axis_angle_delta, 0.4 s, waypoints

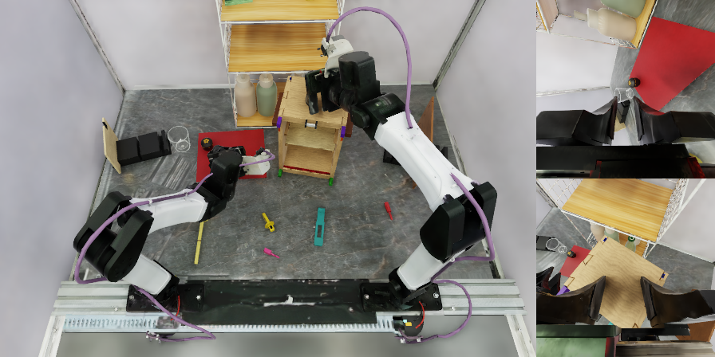R 440 -102 289, 82 35 -45, 39 -92 1, 69. L 373 166 128, 93 -5 -37, -37 -30 -88, 30. Camera -189 12 955, 50 2 -87, 0 -100 -3

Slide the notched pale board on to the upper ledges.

right position: -0.3 -0.1 -1.2; rotation: -0.33 0.92 0.19 2.6; gripper: 7.0
left position: 2.8 6.4 0.2; rotation: -0.53 0.53 0.66 14.5
